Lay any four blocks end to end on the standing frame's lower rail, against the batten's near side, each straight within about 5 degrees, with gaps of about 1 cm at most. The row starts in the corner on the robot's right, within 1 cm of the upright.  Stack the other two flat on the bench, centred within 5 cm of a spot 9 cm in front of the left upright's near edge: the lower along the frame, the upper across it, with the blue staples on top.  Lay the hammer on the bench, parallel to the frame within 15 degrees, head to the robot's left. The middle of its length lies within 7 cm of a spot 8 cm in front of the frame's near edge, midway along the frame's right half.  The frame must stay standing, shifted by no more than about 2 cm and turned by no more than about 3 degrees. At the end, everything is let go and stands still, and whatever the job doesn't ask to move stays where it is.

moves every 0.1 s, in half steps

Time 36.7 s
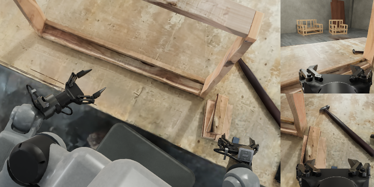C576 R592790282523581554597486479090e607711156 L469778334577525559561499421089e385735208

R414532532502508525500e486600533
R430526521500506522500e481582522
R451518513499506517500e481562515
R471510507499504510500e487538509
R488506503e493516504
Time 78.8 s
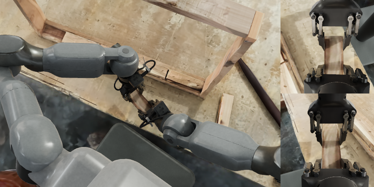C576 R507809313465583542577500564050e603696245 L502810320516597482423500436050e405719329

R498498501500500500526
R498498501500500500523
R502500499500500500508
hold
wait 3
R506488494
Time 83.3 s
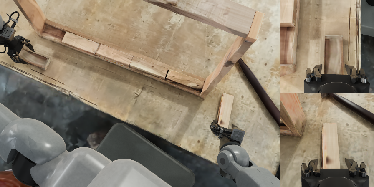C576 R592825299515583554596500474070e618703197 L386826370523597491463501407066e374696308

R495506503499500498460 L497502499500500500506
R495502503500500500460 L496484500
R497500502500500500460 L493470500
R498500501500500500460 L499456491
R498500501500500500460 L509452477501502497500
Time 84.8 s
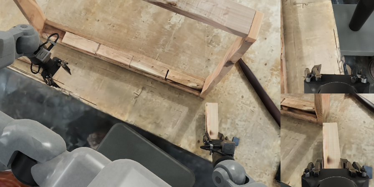C576 R575818287502583555600499497046e618700187 L433811338529593479442500418069e371682302

R377486505501460502490 L642472477498518494500
R374484534499462503490 L643472474498518494500
R375480557500462500490 L642472477498518494500
R375478564502462499490e492524598 L641472478500518496500
R373478565503462501490e484526601 L641472478500518496500
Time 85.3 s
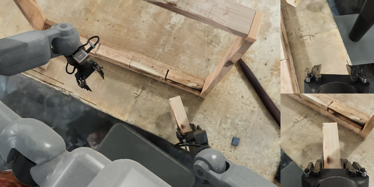C576 R545814296484584552596500529046e617703206 L467805331528592472431499428069e377701310

R372480564504464502490 L642472477498518494500
R373480561503464501490 L630474480498516494500e567610538
R374480560500462500490 L619476485500514496500e574598533
R383480559500466500490 L584484491500508496500
R397480557503470501490 L556488495
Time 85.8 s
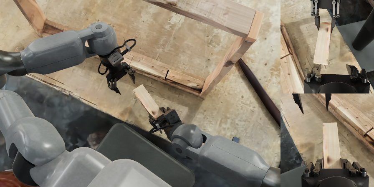C576 R515811309469584545583501556046e610705230 L494800326528591468423501436069e392722319

R423486540503478501490 L522496500
R454490528503486498490e470470560 L509498499
R481494515502494499490e482470538 Le500486507
R494496506 Le500486507
L498500504
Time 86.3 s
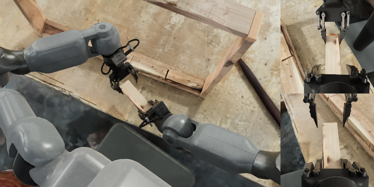C576 R507809313465583543578500563046e604702241 L496799326527591468423501437069e393722320

hold
hold
hold
L509512492
L517522482
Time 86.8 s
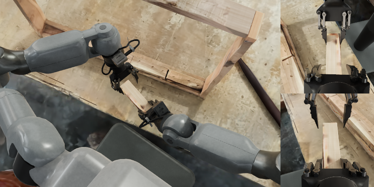C576 R507809313465583543578500563046e604702241 L497800326528591469423501436069e394722320

L526536467
Re493476514 L530546462
Re492472517 L523542466
L512532478e512504507
L505518492500500500460e505494508
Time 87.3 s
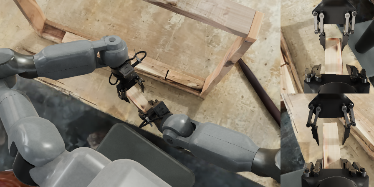C576 R507809313465583543578500563046e603698243 L502809319528591468423501436064e398727321

L501508497498500501460
Re495484510 L501502502500500500460
Re495484510 L500500500500500500460
L500500500500500500460
L500500500500500500460
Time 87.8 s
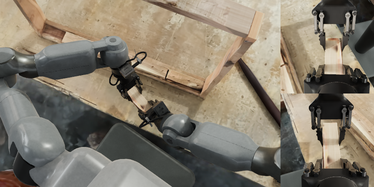C576 R507809313465583543578500563046e603697244 L503810319528591468423501436046e398727321

R501500502500500500526
R500500500500500500526
R500500500500500500523
R501502497500500500508
hold
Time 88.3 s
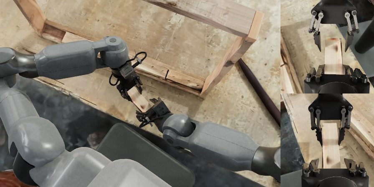C576 R507809313465583543578500563070e603696244 L502810319528591468423501437046e398726321

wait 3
R504486495
R510474489
R529458479500504500479 L487500506500492500490
R544450472500508500479 L472500511500484500490
R571474466500520500484 L434500523500468500490
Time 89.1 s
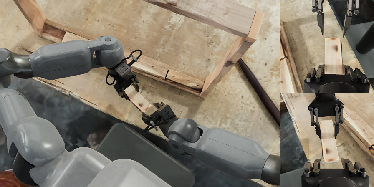C576 R513801308467583545580500560053e608692236 L498810322531590471429501429046e393722319

R591502460500528500495e541492419 L409500533500456500490
R612526444498536501500 L384502542499446503490
R624530441500540500500 L378502540498442501490
R628532436497542499500 L371504543499440503490
R629530434496542500500 L371504543499442503490
